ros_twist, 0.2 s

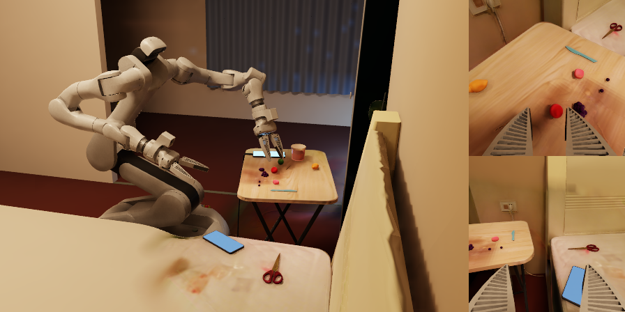R 339 -255 211, 93 0 -36, 1 -100 1, 119. L 547 101 190, 44 -35 -83, -61 -80 1, 57. Camera 1023 -1728 880, -32 88 -34, 94 34 0

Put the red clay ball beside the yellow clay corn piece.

right_twist: {linear: {x: 0.000, y: 0.000, z: 0.000}, angular: {x: 0.00, y: 0.00, z: 0.00}}
right_gripper: {position: 0.119}
left_twist: {linear: {x: -0.065, y: -0.038, z: 0.005}, angular: {x: 0.00, y: 0.02, z: -0.03}}
left_gripper: {position: 0.059}
